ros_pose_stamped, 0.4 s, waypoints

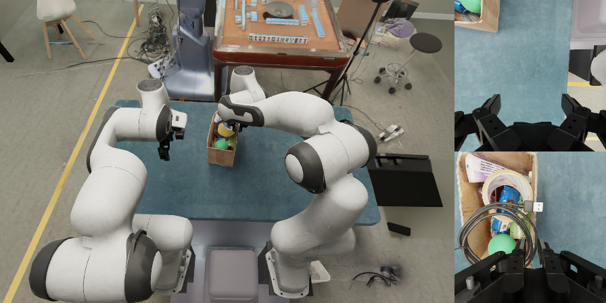R 510 -23 226, -2 0 -100, -8 -100 0, 17. L 330 250 313, -2 0 -100, -100 1 2, 85. Camera -199 33 1148, 53 -1 -85, 2 -100 3
right_pose: {position: {x: 0.5095, y: -0.0232, z: 0.2258}, orientation: {x: -0.999, y: 0.038, z: 0.009, w: 0.002}}
right_gripper: {position: 0.0174}
left_pose: {position: {x: 0.3300, y: 0.2499, z: 0.3130}, orientation: {x: 0.704, y: -0.710, z: -0.006, w: 0.005}}
left_gripper: {position: 0.0850}

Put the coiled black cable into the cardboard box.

right_pose: {position: {x: 0.5066, y: -0.0099, z: 0.2112}, orientation: {x: -0.999, y: 0.040, z: 0.006, w: 0.000}}
right_gripper: {position: 0.0000}
